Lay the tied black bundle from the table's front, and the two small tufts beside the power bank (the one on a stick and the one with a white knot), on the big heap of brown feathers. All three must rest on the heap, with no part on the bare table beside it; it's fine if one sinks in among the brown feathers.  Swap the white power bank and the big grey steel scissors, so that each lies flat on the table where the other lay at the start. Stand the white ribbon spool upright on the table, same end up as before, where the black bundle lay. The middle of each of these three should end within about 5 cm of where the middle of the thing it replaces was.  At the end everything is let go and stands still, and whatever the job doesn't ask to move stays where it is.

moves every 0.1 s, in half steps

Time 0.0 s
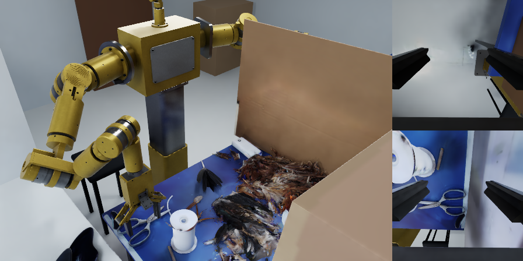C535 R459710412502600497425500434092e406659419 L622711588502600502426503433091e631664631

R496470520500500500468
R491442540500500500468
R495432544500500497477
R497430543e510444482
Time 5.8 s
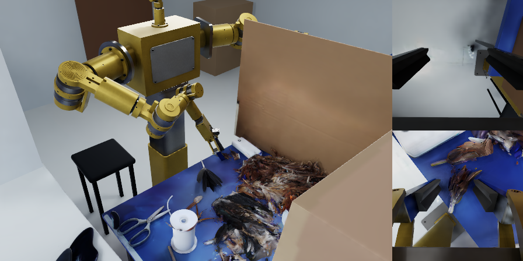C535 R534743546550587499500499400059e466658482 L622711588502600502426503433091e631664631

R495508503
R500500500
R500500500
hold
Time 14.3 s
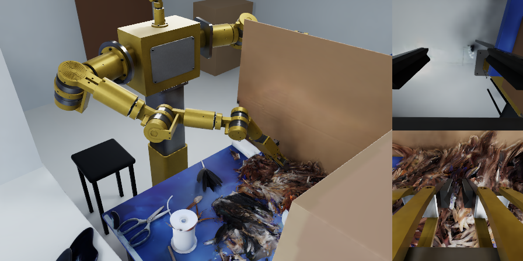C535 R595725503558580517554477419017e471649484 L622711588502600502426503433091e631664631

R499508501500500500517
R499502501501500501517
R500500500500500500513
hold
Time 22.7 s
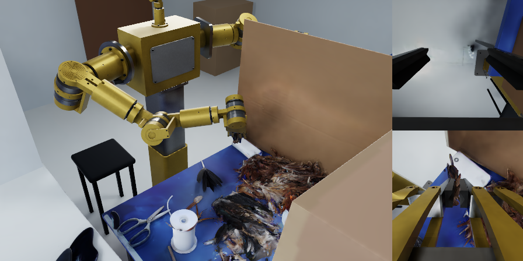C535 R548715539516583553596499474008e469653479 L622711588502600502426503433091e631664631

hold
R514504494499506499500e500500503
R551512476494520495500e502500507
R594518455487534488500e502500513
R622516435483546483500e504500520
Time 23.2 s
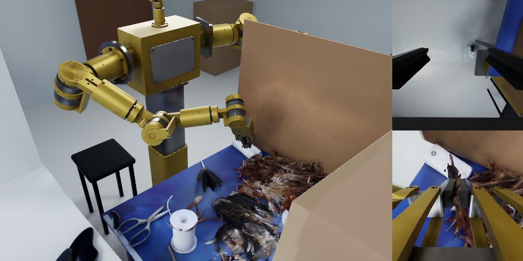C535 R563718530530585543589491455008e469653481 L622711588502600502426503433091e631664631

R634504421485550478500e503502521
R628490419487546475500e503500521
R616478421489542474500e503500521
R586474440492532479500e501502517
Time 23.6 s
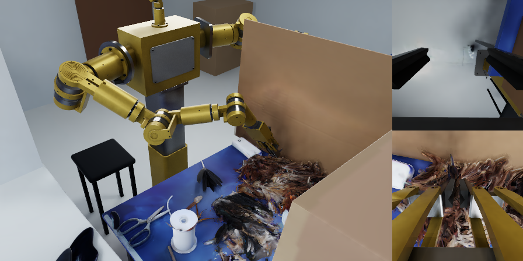C535 R589715512556580520565471430008e470654484 L622711588502600502426503433091e631664631

R549480466495518488500e501500511
R516490491500506494500e500502503
hold
hold
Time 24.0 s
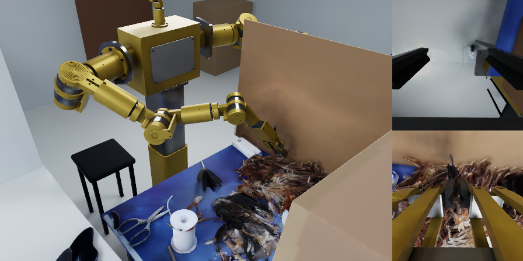C535 R594713510561578516560468427008e470654486 L622711588502600502426503433091e631664631

hold
hold
R504512501
R510522501
R509528502
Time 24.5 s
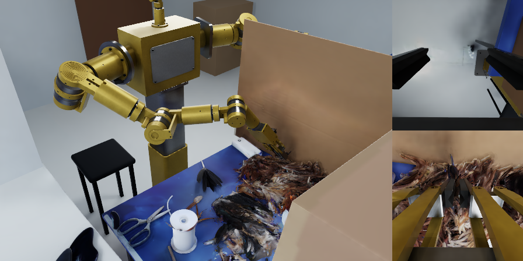C535 R594716510561578516560468427008e470654486 L622711588502600502426503433091e631664631

R509526505497498500500
R510526504
R509524505e507482498
R504516504e504486493
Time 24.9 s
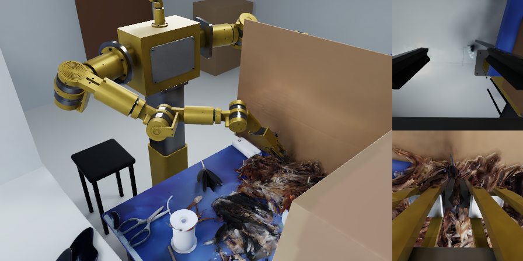C535 R597722511561578516561467428008e471651488 L622711588502600502426503433091e631664631

R501510496
R500512497
R500508500500500500515
R500504500500500500515
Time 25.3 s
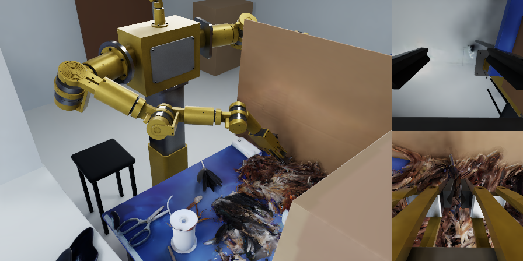C535 R597723510561578515561466428016e471650487 L622711588502600502426503433091e631664631

R500500500500500500511
hold
hold
hold
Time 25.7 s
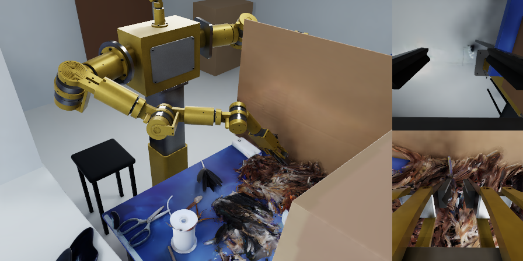C535 R597724510561578515561466428021e471650487 L622711588502600502426503433091e631664631

hold
R496474499
R493448496
R487444497500500500540
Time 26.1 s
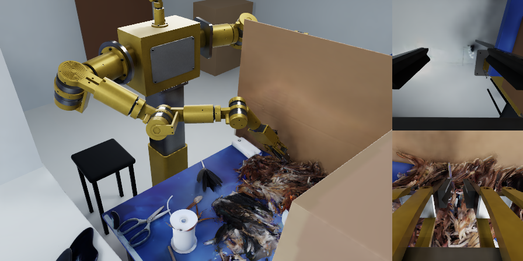C535 R596719511561578515561467428021e471650486 L622711588502600502426503433091e631664631

R477448501500500500540
R472452502499500499540e487516464
R470456500499500499539e489510461
R485476492497500497527
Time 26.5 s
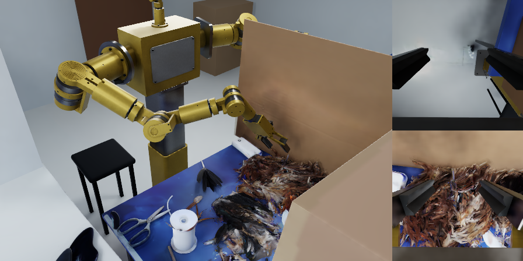C535 R590708512561578516561468427077e469652480 L622711588502600502426503433091e631664631

R500492494499500499514
hold
hold
hold
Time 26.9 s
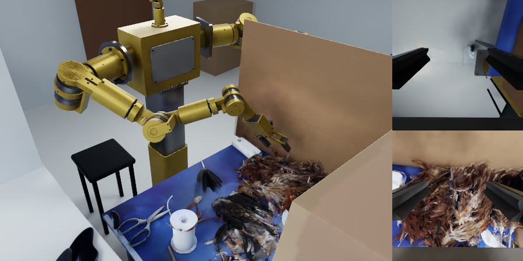C535 R590707511561578515560467428090e469653479 L622711588502600502426503433091e631664631

hold
R497502503e499502499
R489508509499492501500e498502493
R478514515496484504500e498498485
R466522518495480506500e496496478
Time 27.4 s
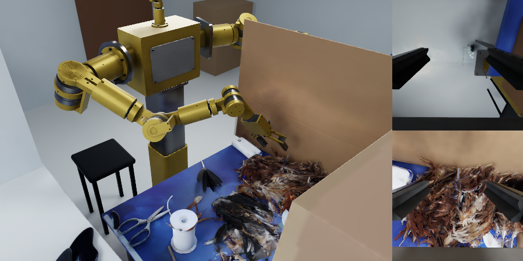C535 R587708514559579518565467432090e469652478 L622711588502600502426503433091e631664631

R456528520493474507500e494496471
R443538519494470510500e492494466
R433540515492468512500e492490461
R423544509492466512500e489488458
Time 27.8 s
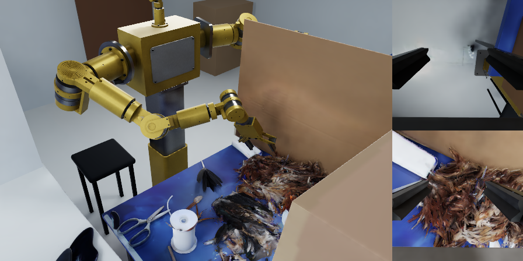C535 R573717520546584528583470453090e467651470 L622711588502600502426503433091e631664631

R412546502494464513500e487486454
R402548493494462516500e487484454
R396544485495462517500e486480453
R396536482500466518500e484478451
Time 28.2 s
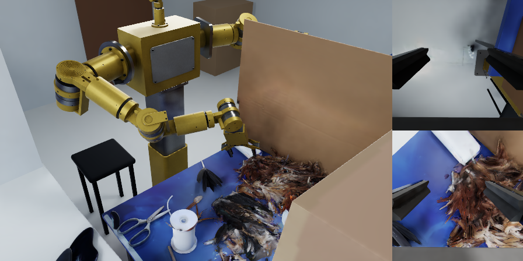C535 R551726521526589537596480481090e464648461 L622711588502600502426503433091e631664631

R394530472502468518500e483478450
R400522468505470515500e480478450
R403516465505474515500e480478453
R409510464506478514500e479478457
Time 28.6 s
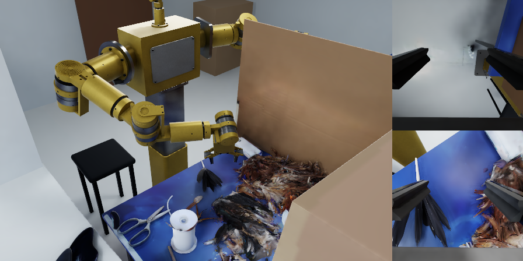C535 R529730517506589545600492503090e460643451 L622711588502600502426503433091e631664631

R420502466508482512500e479478460
R431498466506486511500e481478464
R443494471506488508500e484482470
R456492477506492505500e484486475
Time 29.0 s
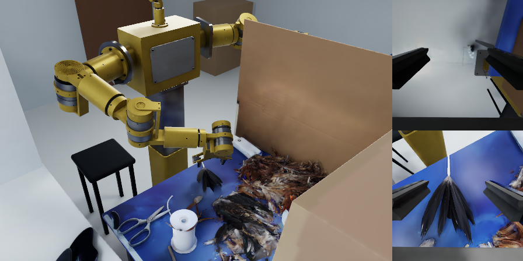C535 R515729512494586551599499514090e457639445 L622711588502600502426503433091e631664631

R471494482504494504500e489488482
R484498488e495492490
R494498495e497498495
hold
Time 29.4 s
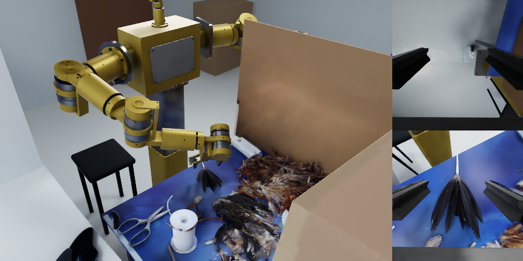C535 R511729510491585551599500516090e455638443 L622711588502600502426503433091e631664631

hold
hold
hold
R500512500503500500500
R500524500
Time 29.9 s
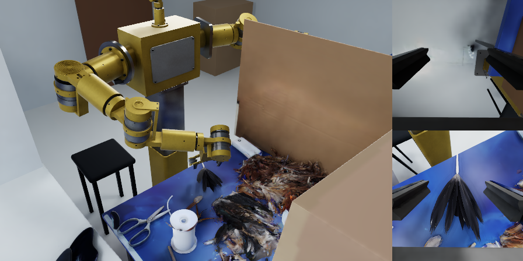C535 R511730509491585552599500516090e455639443 L622711588502600502426503433091e631664631

R499530501
R499530501
R500526503
R499524504
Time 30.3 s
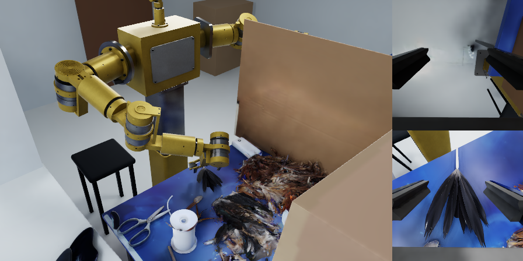C535 R511735509492585553599500516090e455642444 L622711588502600502426503433091e631664631

R499526501
R497528500
R499530501
R499520501
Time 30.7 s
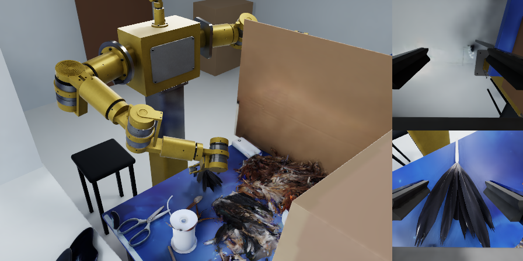C535 R511741510492584553599500516090e455645445 L622711588502600502426503433091e631664631

R497512503
R499512501
R500508500500500500495
R500502500500500500495
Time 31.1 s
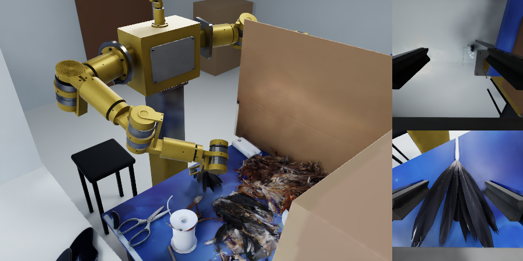C535 R511743510492584553599500516088e455646446 L622711588502600502426503433091e631664631

R500500500500500500495
R500500500500500500492
R500500500500500500492
R499500501500500500492
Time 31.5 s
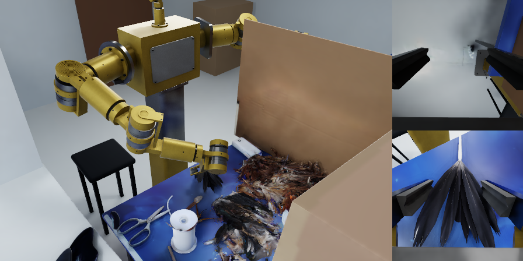C535 R511743510492584553599500516078e455646446 L622711588502600502426503433091e631664631

R500500500500500500492
R500500500500500500492
R500500500500500500492
R500500500500500500492
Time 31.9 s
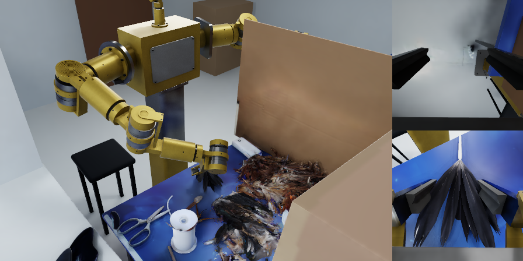C535 R511743510492585553599500516070e455646446 L622711588502600502426503433091e631664631

R500500500500500500492
R500500500500500500495
R500500500500500500495
R500492500500500500506
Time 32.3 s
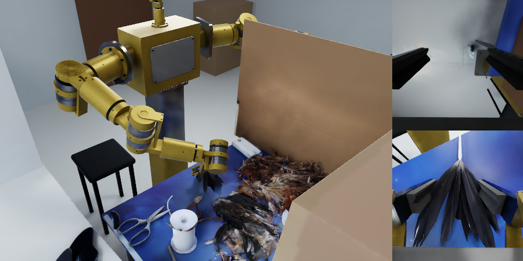C535 R511743510492585553599500516069e455646446 L622711588502600502426503433091e631664631

R500484500
R503452497
R504422496
R506408490
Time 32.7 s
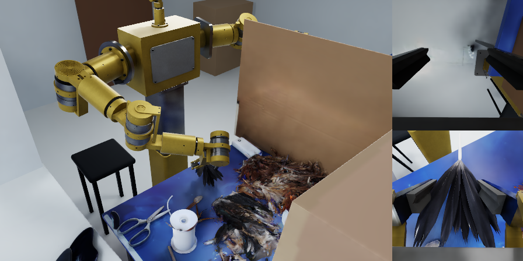C535 R511732509491585553599501516069e455640444 L622711588502600502426503433091e631664631

R509406487
R509402487
R511404488
R508446491
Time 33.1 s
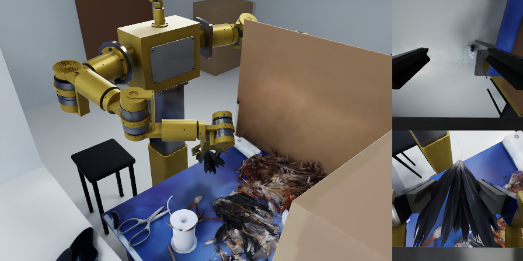C535 R512713507492585553599500516069e456631441 L622711588502600502426503433091e631664631

R505484497
hold
hold
R504500501e501502501
R520504504499504499500e505506507
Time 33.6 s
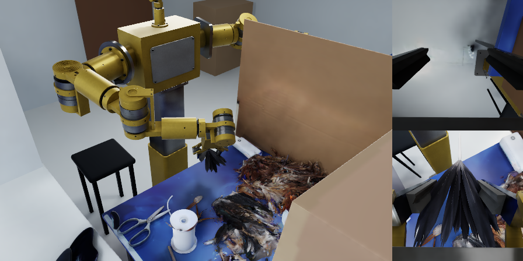C535 R513712507492585552599500516069e456629441 L622711588502600502426503433091e631664631

R540510509497510495500e508512512
R559510515495512490500e511516518
R575510518494516489500e517522526
R592508523494522486500e520526534
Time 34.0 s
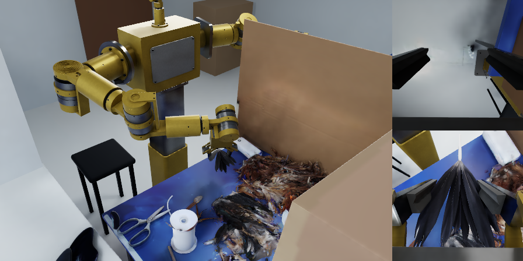C535 R527715509504588548600493504069e459633446 L622711588502600502426503433091e631664631

R602504527495524485500e522528538
R613500526498528485500e524530545
R618496524501532484500e524530548
R617490522501534484500e523530550
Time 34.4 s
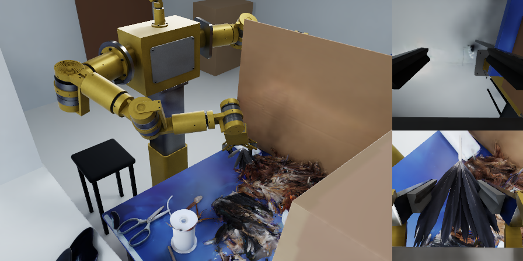C535 R552715512525587541596481481068e464639455 L622711588502600502426503433091e631664631

R614486516503536484500e520530553
R613484512505540486500e517530553
R603484501506540487500e517526553
R592484499509538490500e513524552
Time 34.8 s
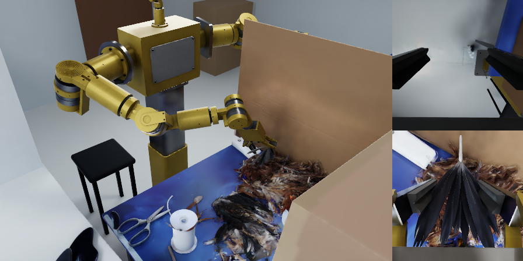C535 R576711511546583532583472452068e467645466 L622711588502600502426503433091e631664631

R582490490509538492500e513522552
R567494490511536494500e510520546
R554498487511532494500e507520541
R543504482508528497500e505516537
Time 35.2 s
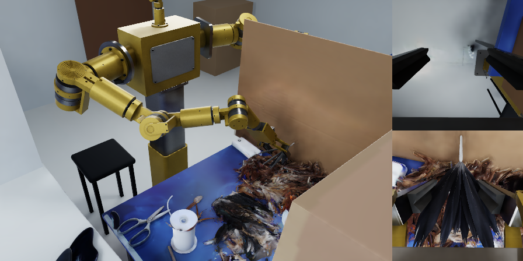C535 R591710506558578523566472430068e469648475 L622711588502600502426503433091e631664631

R532510485507526498500e505510534
R523508489506520500500e504508525
R515508492506512500500e502506518
R508502500504508498506e501506511
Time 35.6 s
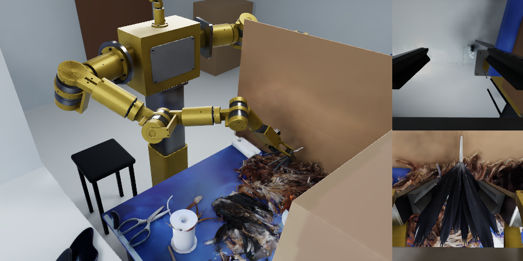C535 R595712503561577519556474422068e470650480 L622711588502600502426503433091e631664631

Re499504504
hold
hold
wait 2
R504512501
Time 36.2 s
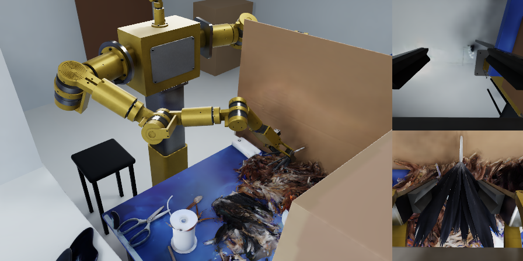C535 R596712503562576518555475420067e470650480 L622711588502600502426503433091e631664631

R509522502
R510526504
R510526504
R509526505499498501500
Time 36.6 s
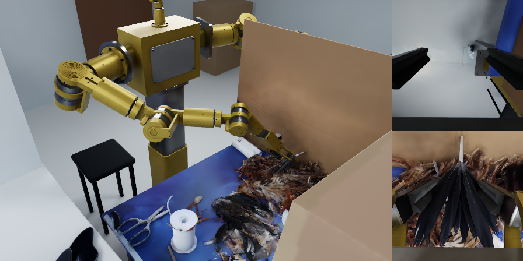C535 R598718503562577518555474420067e471648482 L622711588502600502426503433091e631664631

R506520505e510470506
R503510503
R500510497
R500508500500500500524
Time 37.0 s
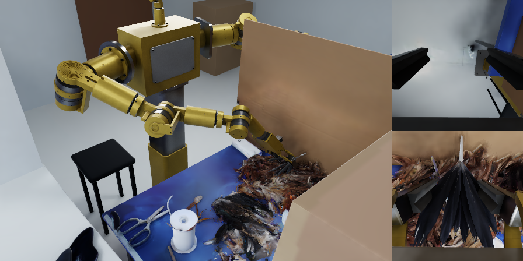C535 R599720503561577518555474421070e472645483 L622711588502600502426503433091e631664631

R500504500500500500524
R500500500500500500518
hold
hold
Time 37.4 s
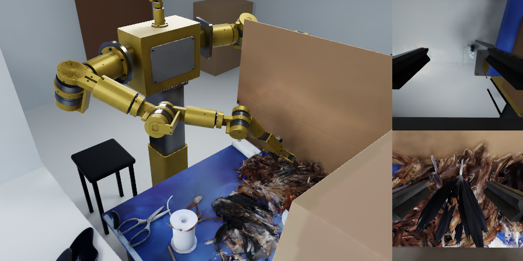C535 R599721503561577518555474421090e472645483 L622711588502600502426503433091e631664631

hold
hold
R496474499
R493448496
R484424494
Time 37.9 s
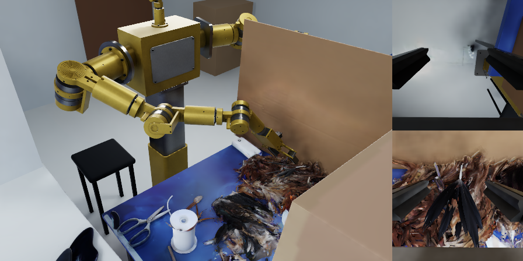C535 R598716504561577518555475421090e472646482 L622711588502600502426503433091e631664631

R473410497
R459428504499500499495
R445446510499500499495
R466476505499500499495
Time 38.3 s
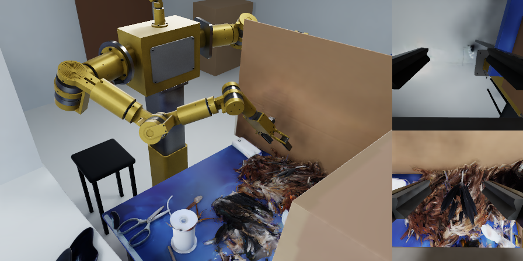C535 R588699506561577518555475420086e469651475 L622711588502600502426503433091e631664631

R493496496e495500485
Re499494489
R501498496
hold
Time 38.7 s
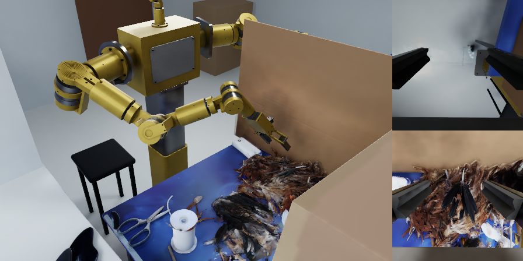C535 R587699506561577518555474421086e468652473 L622711588502600502426503433091e631664631

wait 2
R496520526504500501500e498510506
R483570594513500503500e490536526
R460618671525500508500e482564551
R438632718530498511500e474574565
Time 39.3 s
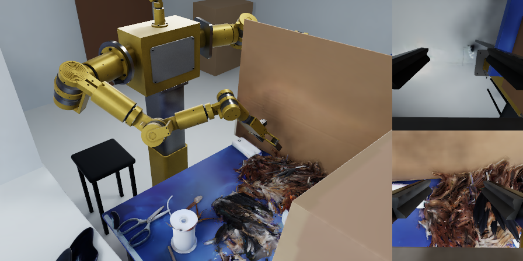C535 R585711523560576524554484418086e466658478 L622711588502600502426503433091e631664631

R427614711530498511500e471566563
R442572649522498509500e480544544
R471530565509498505500e491518519
R494504516
